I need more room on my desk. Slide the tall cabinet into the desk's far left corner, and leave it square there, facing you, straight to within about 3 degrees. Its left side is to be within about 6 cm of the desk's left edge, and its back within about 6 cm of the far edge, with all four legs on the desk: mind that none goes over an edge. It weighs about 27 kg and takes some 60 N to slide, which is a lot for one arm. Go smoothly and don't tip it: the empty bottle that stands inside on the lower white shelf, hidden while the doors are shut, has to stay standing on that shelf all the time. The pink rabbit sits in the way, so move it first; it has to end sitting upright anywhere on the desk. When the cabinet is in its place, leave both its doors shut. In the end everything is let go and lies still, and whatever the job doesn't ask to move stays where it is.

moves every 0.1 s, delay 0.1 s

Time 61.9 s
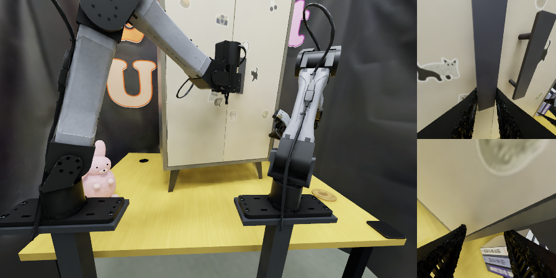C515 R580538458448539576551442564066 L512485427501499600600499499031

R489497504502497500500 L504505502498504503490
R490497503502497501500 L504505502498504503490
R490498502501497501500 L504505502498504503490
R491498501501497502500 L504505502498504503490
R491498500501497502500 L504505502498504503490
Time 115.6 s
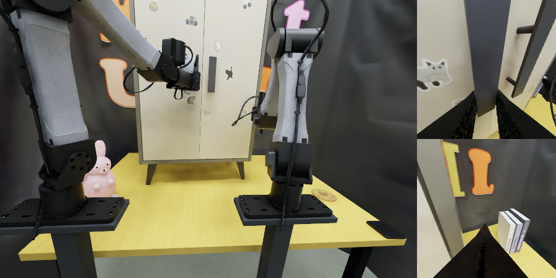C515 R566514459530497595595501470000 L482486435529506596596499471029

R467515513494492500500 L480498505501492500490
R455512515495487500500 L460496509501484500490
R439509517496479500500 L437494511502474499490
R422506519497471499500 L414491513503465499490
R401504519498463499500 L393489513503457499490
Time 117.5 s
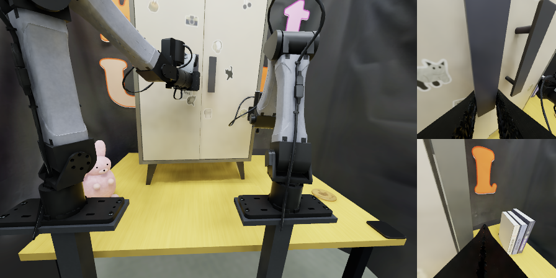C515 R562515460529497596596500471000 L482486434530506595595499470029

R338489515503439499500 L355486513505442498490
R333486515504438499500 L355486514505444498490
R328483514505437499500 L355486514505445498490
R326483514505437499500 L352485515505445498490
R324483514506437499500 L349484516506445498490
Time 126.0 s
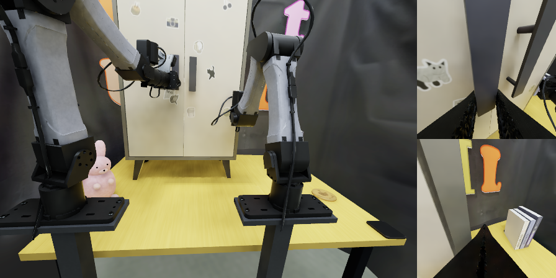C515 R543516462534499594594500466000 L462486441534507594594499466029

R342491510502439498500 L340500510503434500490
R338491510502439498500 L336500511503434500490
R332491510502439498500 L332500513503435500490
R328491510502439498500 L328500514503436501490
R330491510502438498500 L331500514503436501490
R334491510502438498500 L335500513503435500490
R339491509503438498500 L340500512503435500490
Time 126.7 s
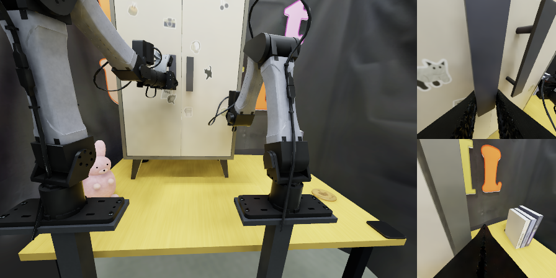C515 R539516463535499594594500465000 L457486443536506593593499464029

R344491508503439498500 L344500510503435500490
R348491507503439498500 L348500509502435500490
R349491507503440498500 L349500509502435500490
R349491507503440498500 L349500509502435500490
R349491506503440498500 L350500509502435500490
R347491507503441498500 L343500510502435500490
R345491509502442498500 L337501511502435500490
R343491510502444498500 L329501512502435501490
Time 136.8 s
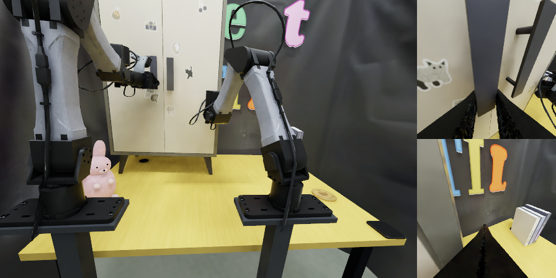C515 R520517471542500591591500458000 L435486453541505591591499459029

R500500500500500500505
R496501500500498500505 L494501501
R496501500500498500505 L493501501500497500490
R496501500500498500505 L492501501500497500490
R474499504500489500500 L464501507501485500490
R452497509500479499500 L436502513501473500490
R433495511501471499500 L411502514502463500490
R414493512501463499500 L387503515502453500490
R403492512501459499500 L373503514503447500490
R392491512502454499500 L359503513503441500490
R388490512502452499500 L354503512503439500490
R383490512502451499500 L349503511504437500490
R384490512502451499500 L349503511504437500490
R384490512502451499500 L349503511504437500490
R384490512502451499500 L349503511504437500490
R384490512502451499500 L349503511504437500490
R384490512502451499500 L349503511504437500490
R384490512502451499500 L349503511504437500490
R384490511502451499500 L349503511504437500490
R384490512502451499500 L349503511504437500490
R384490512502451499500 L348503512504437500490
R384490512502451499500 L348503513504437500490
R383490513502451499500 L348503514503437500490
R383490513502451499500 L347503515504438500490
R383490513502451499500 L347503514504438500490
R383490513502451499500 L347503515504438500490
R383490513502451499500 L347503515504438500490
R383490513502451499500 L347503514504438500490
R383490513502451499500 L347503514503438500490
R383490513502451499500 L347503514504438500490
R383490513502451499500 L347503515503438500490
R383490513502451499500 L347503514504438500490
R385490514502452499500 L345504515503437500490
R387490514502453499500 L343505516503436500490
R388490515502453499500 L340506517503435500490
R389490515502454499500 L338507518503434500490
R389490515502454499500 L338507518503434500490
R389490515502454499500 L338507518503434500490
R389490515502454499500 L338507518503434500490
R389490515502454499500 L338507518503434500490
R389490515502454499500 L338507518503434500490
R389490515502454499500 L338507518503434500490
R389490515502454499500 L338507518503434500490
R389490515502454499500 L338507518503434500490
R388490516502454499500 L335508520503434500490
R388490516502454499500 L332508523503434500490
R384491519502454499500 L332508523503434500490
R381491522502454499500 L332508523503434500490
R381491522502454499500 L332508523503434500490
R500500500500500500505 L500500500500500500490
R500500500500500500505
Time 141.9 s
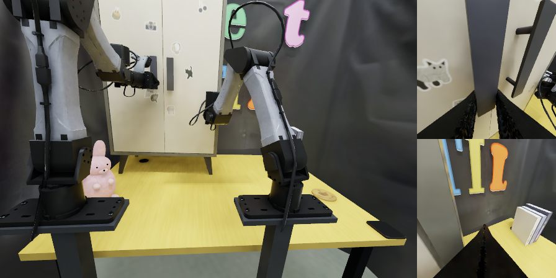C515 R520518471542500591591500458000 L435486453541505591591499459029

R495501499500498500505 L495500501
R494501499500497500505 L494501501
R495501500500497500505 L493501501500497500490
R495501500500498500505 L493501501500497500490
R495500500499498500505 L493501501500497500490
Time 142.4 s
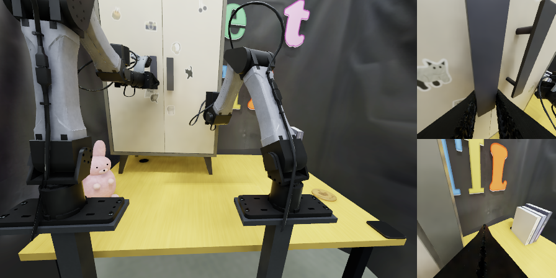C515 R520518471542500591591500458000 L435486453541505591591499459029

R495500500499498500505 L493501501500497500490
R470498504500488499500 L460502506500484500490
R446496509500478499500 L427504511500472500490
R423494510501469499500 L398505510500461500490
R401491511501461499500 L369507509500450500490
R388490511501455499500 L351508506500443500490
R374488510502450499500 L333508503500437500490
R367487509502448498500 L325509501500434500490
R361487508502445498500 L317509499500431500490
R362487508502445498500 L318509499500431500490
R362487508502445499500 L319509499500431500490
R363487508502446499500 L319509500500430500490
R364487508502446499500 L320509500500430500490
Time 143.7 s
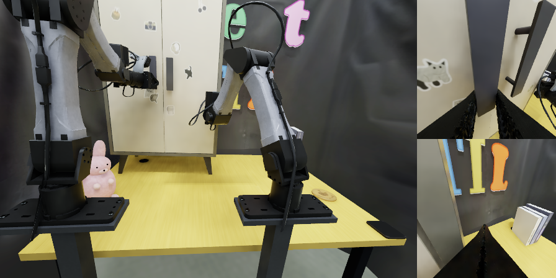C515 R519518471541500591591500459000 L434486453541504591591499459029

R365487508502447499500 L321509500500430500490
R366487507502447498500 L321509500500430500490
R366487507502447498500 L321509500500430500490
R366487507502447499500 L321509500500430500490
R366487508502448499500 L319509501500430500490
R366487509502448499500 L317510501500430500490
R367487510502449498500 L314510502500430500490
R367487511502450498500 L312510503500430500490
R367487511502450499500 L312511503500430500490
R367487511502450499500 L312511503500430500490
R367487512502449498500 L312510503500430500490
R366487512503449498500 L312511503500430500490
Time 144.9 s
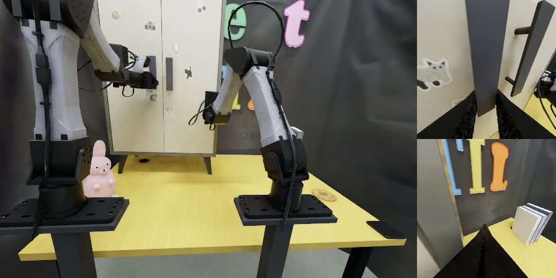C515 R519518471542500591591500458000 L434486453541504591591499459029

R366487512503449498500 L312511503500430500490
R366487512503449498500 L312511503500430500490
R366487512503448498500 L312511503500430500490
R366487512503448498500 L312511503500430500490
R366487512503448498500 L312511503500430500490
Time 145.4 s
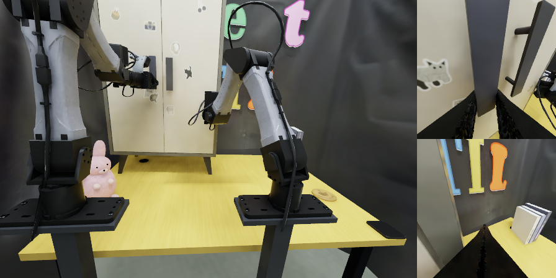C515 R519518471542500591591500458000 L434486453541504591591499459029

R392489512502456499500 L342509509500442500490
R418492511501465499500 L373507514500453500490
R442494508500474499500 L408505515500466500490
R467497505500482500500 L443503515501478500490
R487499500499489500500 L476502509501491499490
R507501495499497500500 L508500504501503499490
R516500484 L506500505501502499514
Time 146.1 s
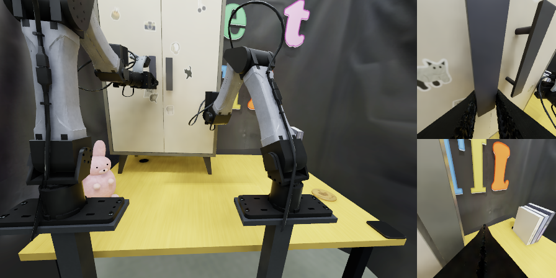C515 R517519471537501593593500463000 L434486453541504591591499459029

R525497474 L503500505501502499512
R525491461502502501500 L502500503501501499527
R524484455504504502500 L507499500501504499516
R517483454505504502500 L509498497501505500508
R510485455505505502500 L513498495502507500500
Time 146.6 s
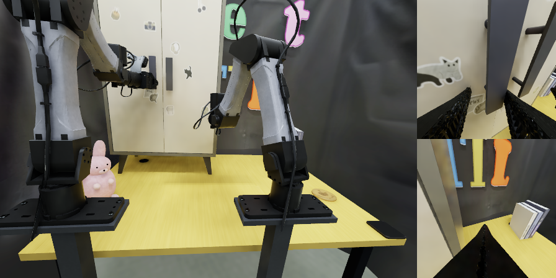C515 R523521456534505594594497466000 L431487454537505593593499463056

R506488470505505502500 L513498495502507500500
R506490483504506502500 L513498495502507500500
R510491494503507502500 L513498495502507500500
R512493495502507501500 L513498495501507500500
R512494495502507501500 L513498495502506500500
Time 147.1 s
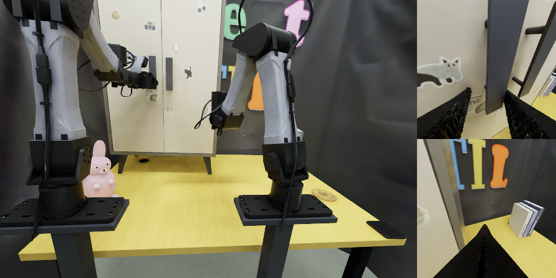C515 R522519450532503595595499468000 L431487454537505593593499463056

R512494495502507501500 L512498495502506500500
R510495496502506501500 L511498496501505500500
R508497497501505500500 L509497497502504500500
R505499498 L507496498502503500500
R503500499 L504496498
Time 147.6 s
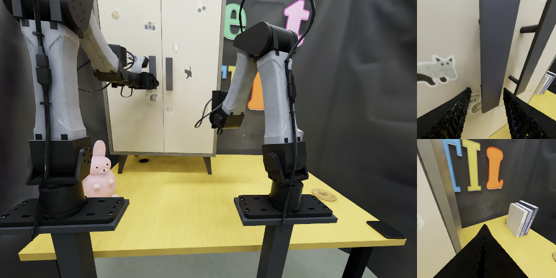C515 R524518448538501593593500462000 L432487453541505591591498459056

L502496499
L501497500
L501497500
L500498500
hold
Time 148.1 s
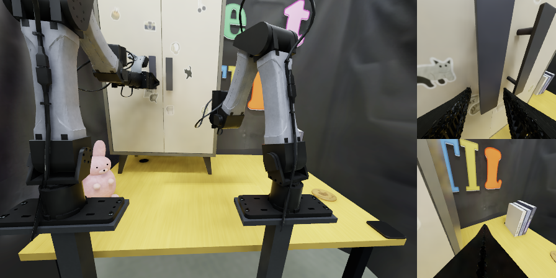C515 R525518448539501592592500461000 L433486453541504591591499459056

hold
L499499503
L498499507
L497500509
L496499511
L496499512
L496500512
L496503502
L495506492
L491507482
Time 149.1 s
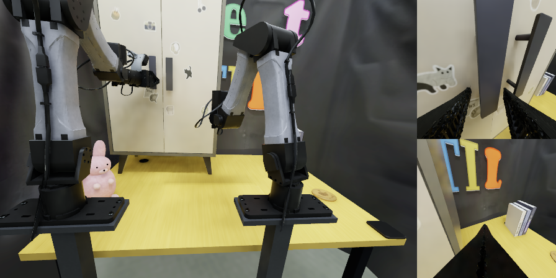C515 R525518448539501592592500461000 L433485453542502591591500458056

L487505472
L478497461
L473494453
L474496450
L477499452
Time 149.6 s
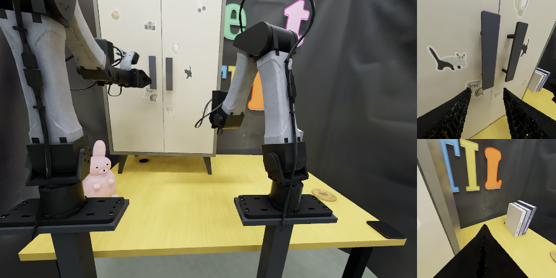C515 R525518448539501592592500461000 L425484436540502592592500460056

L483503463
L488507473497502499500
L494511486495502499500
L497513494494502498500
L498514499494501498500
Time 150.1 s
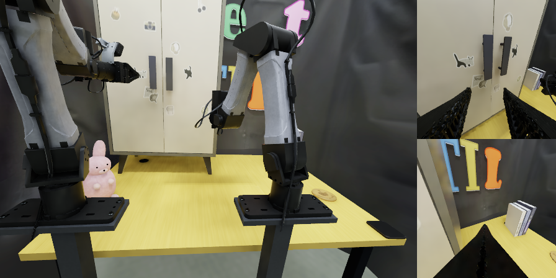C515 R525518448539501592592500461000 L421481425541499591591502459056

L496514500494500498500
L495514501494499498500
L495514501494499498500
L496513501495499498500
L497511501496499499500
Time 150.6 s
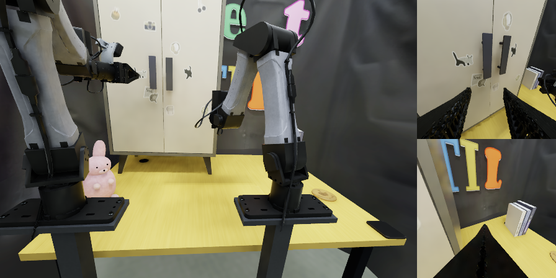C515 R525518448539501592592500461000 L421483425542501591591500458056

L498508501497500499500
L499505502
L499502502
L500502502
L500501502
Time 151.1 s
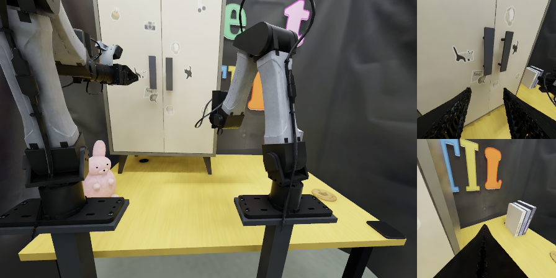C515 R525518448539501592592500461000 L420485425541503591591498459056

L500501502
hold
hold
L500498500
L500497500
L500498500
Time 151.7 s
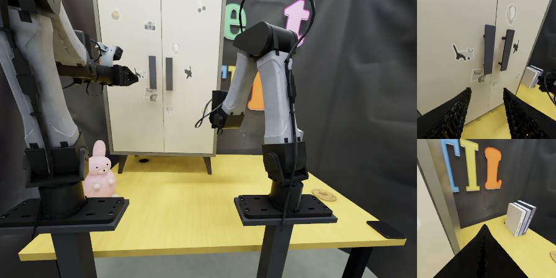C515 R525518448539501592592500461000 L420485425542503591591498459056

L500498500
L500498500
L500498500
L500498500
L500498500
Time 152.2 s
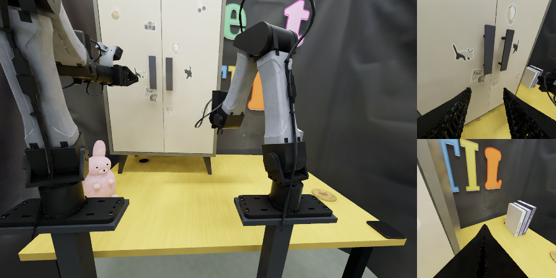C515 R525518448539501592592500461000 L420485425542503591591498458056

L500498500
L500498500
L500498500
L500498500
hold
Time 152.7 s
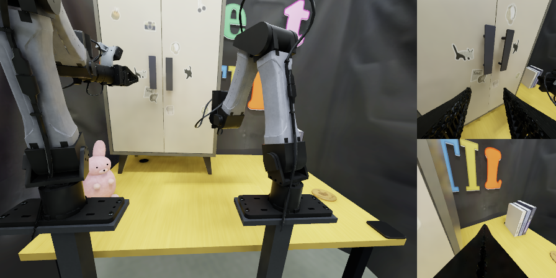C515 R525518448539501592592500461000 L420485425542503591591498458056

L500498500
L500498500
hold
hold
hold
L500498500
done
